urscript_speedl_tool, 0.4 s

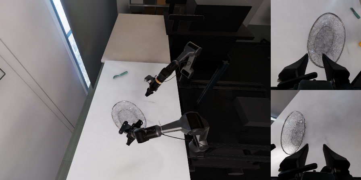R 102 867 653, -49 86 -15, 46 40 79, 47. L -22 880 358, -24 86 45, 47 -31 83, 45. Camera 1001, 0 78 62, 100 0 0

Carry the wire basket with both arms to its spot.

speedl(in_tool([-0.033, -0.148, 0.112, 0.02, 0.05, 0.57]), a=5) # right
rq_move(140) # right
speedl(in_tool([0.127, -0.061, 0.084, -0.34, 0.20, 0.36]), a=5) # left
rq_move(140) # left
